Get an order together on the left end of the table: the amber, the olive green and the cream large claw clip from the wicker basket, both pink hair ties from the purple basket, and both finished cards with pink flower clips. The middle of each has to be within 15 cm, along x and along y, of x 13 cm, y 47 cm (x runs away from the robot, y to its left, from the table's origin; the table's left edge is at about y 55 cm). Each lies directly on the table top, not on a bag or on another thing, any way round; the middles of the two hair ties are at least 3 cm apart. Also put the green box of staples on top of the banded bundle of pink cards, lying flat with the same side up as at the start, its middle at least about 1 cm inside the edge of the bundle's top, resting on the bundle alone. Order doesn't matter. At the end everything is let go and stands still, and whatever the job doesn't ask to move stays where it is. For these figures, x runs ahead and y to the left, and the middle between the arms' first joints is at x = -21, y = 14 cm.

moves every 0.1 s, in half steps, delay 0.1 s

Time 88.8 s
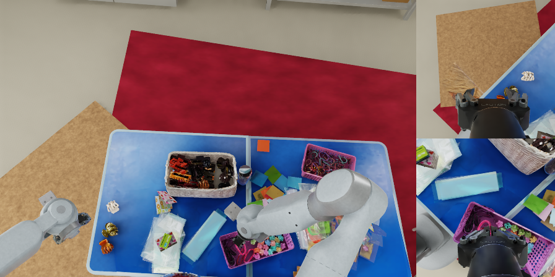C564 R536842312502600498572500570005e582689307 L392820318485599506575508566080e351709248

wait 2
R500484500501500503497
R500470500501502503497
R467462514503506509497
R432460527506510516497
R399474542508510517497
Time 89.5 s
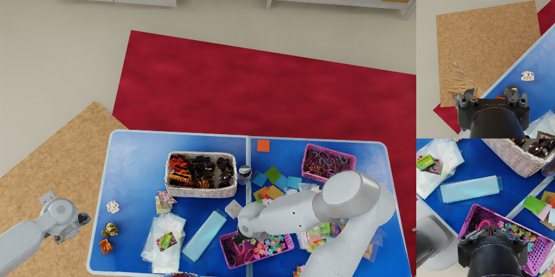C564 R532836313498600499574503567005e583686305 L392820318485599506575508566080e351709248

R384488546507508514497
R375498550506508516497
R375502552506510516497
R378502552507510514497
R376502551506508516497e479570525
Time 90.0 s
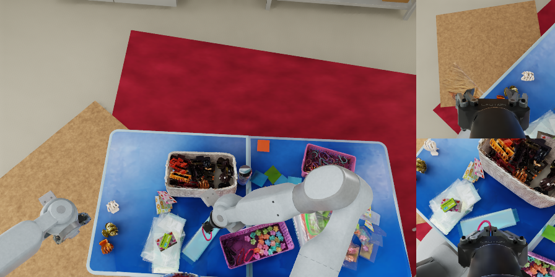C564 R502834324484599505579510560004e575692311 L392820318485599506575508566080e351709248

R378502552506510516497e487584520
R376504551505512518497
R373502549508510517497
R376502551506510516497e461584515
R377502549505510515497e466598509
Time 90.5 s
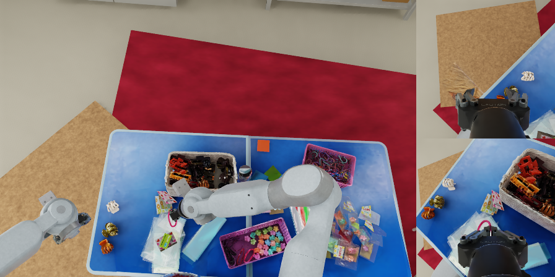C564 R471834337471595513582517555004e565708317 L392820318485599506575508566080e351709248

R377504549505512515497
R376506548506510516497
R380510553505510515497e438592496
R404536545506512516497e458614484
R424560532504514519497
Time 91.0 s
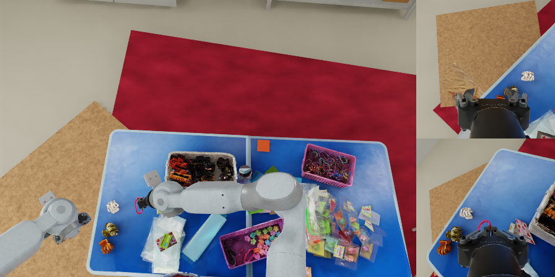C564 R441836349460589521583525549004e552729318 L392820318485599506575508566080e351709248

R464576512501510513497
R488576507503508507497e495586468
R503564502502506504497e506580466
R501550496498506506497
R498528503
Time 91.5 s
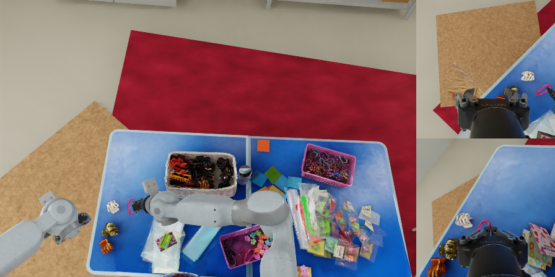C564 R433852351454585526584532545004e548749312 L392820318485599506575507566080e351709248

R501522503
R500512500500500500514e502524487
R500504500500500500513e503520488
R500500500500502500510
hold
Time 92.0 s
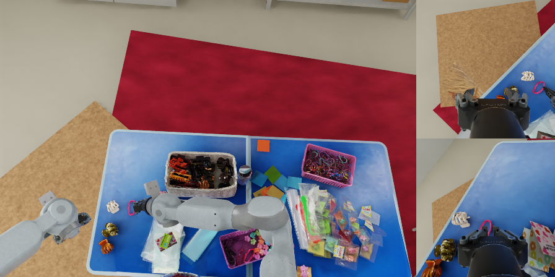C564 R434856352453584526584533544015e549754309 L392820318485599506575507566080e351709248

hold
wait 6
R505488496
R513474492
R516434494494508498500
R512400496491518496500e534496496
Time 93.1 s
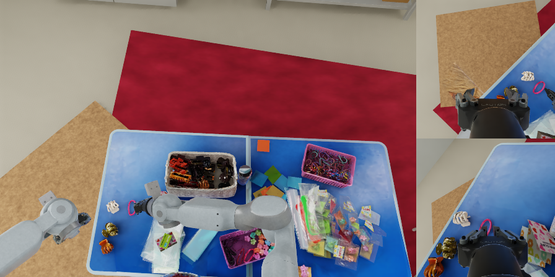C564 R436852350455585527585532542016e552753309 L392820318485599506575507566080e351709248

R534400484488528497500e546512485
R563426462481536497500
R597462451482530495500
R606478447488522497500
R621496443487524494500e595526442
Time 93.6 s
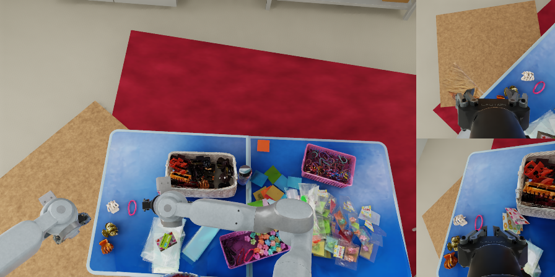C564 R453835345467591526594531514016e566753305 L392820318485599506575507566080e351709248

R618496440486528496500e587532435
R613496440483530496500
R616494442484528495500
R617492445486528496500
R620496444484530495500e580492433
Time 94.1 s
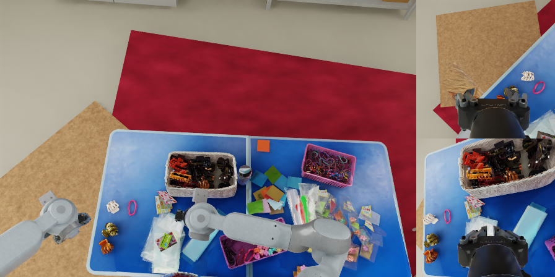C564 R485834331478595521596525484016e588755291 L392820318485599506575507566080e351709248

R619496446484530495500e575488429
R619496446484530495500
R620496447485530493500
R620498447485530493500
R620502447485528493500
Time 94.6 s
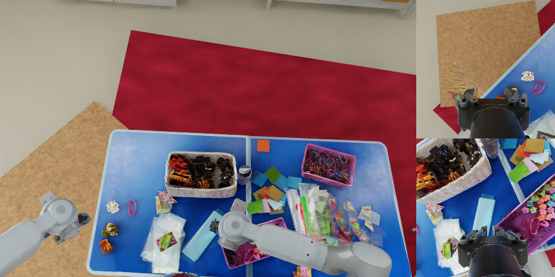C564 R516834317489599512588515455016e607749274 L392820318485599506575507566080e351709248

R622504448487526494500
R600524456484530495500
R582546462481534492500
R545560482487526494500
R519564496493518496500
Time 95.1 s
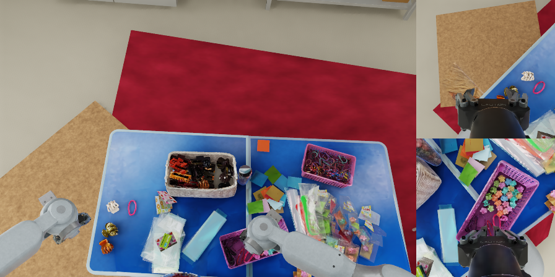C564 R541840307496600500573503432016e618742259 L392820318485599506575507566080e351709248

R502548497495508497500
R502532497
R503514499
R502506497
hold
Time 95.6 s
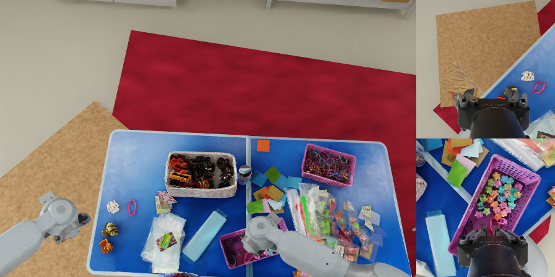C564 R542848306498600498570500428016e616746260 L392820318485599506575507566080e351709248

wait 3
R503506499
R503510499500504500500
R502512497
R501512496
R501512498
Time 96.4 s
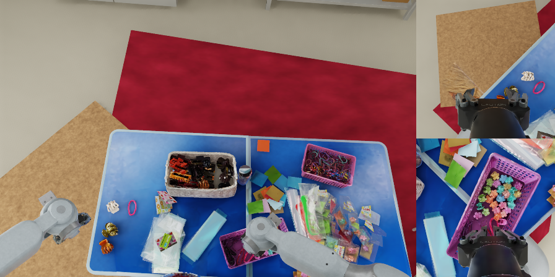C564 R543850306498600498568500427016e616746260 L392820318485599506575507566080e351709248

R501512498
R501508498
R501508498
R500510500
R498514499
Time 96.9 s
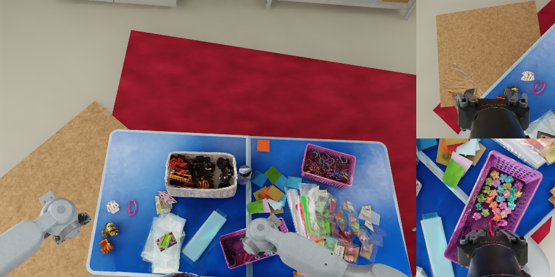C564 R543852306498600498568500427016e615747260 L392820318485599506575507566080e351709248

R498510499
R501508498
R500510500
R499512497
R499510497
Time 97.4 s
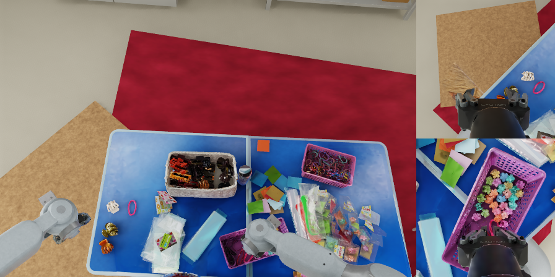C564 R543855306498600498568500427016e615748260 L392820318485599506575507566080e351709248

R501508498
R500508500
R498506499
R498506499
R500506500
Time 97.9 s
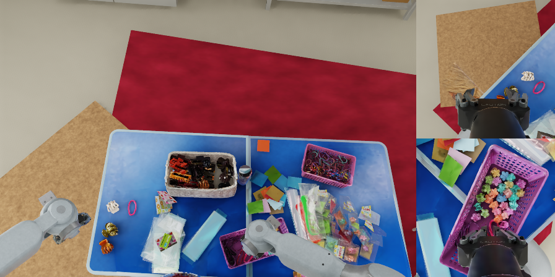C564 R543857306498600498568500427016e614749260 L392820318485599506575507566080e351709248

R500506500
R500500500
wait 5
R500500500500500500485
R500500500500500500485
R500500500500500500492
